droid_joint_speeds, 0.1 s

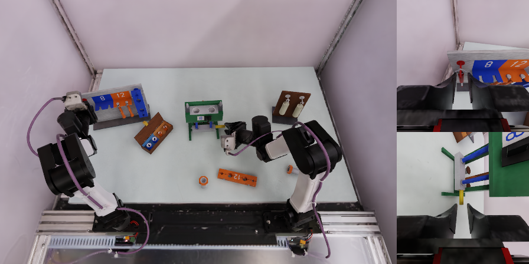R joints 21 107 33 46 -36 -78, 374 -86 58, 46 81 -37, 57 4 82, 26. L joints 29 96 36 52 16 3, 417 481 149, 97 21 -13, 21 -98 0, 28. Camera -179 16 960, 51 2 -86, 1 -100 -1

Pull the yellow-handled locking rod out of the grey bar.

[0.10, 0.20, 0.17, 0.06, 0.09, 0.06, 0.69, 0.10, -0.34, -0.27, -0.05, 0.09, 0.01, 0.67]
